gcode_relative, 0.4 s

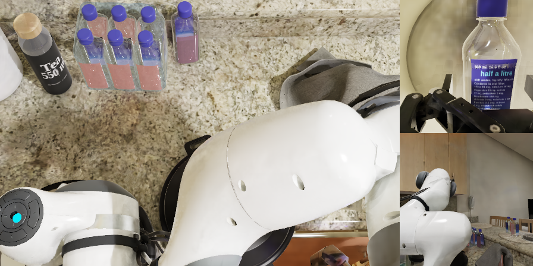R 658 -175 83, 0 -1 -100, 95 33 -1, 88. Camera 452 -14 967, -3 -42 -91, -100 7 0

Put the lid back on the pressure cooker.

G91 G1 X-2.4 Y-0.8 Z97.0 A0.1 B-0.1 C-0.2 S88.6
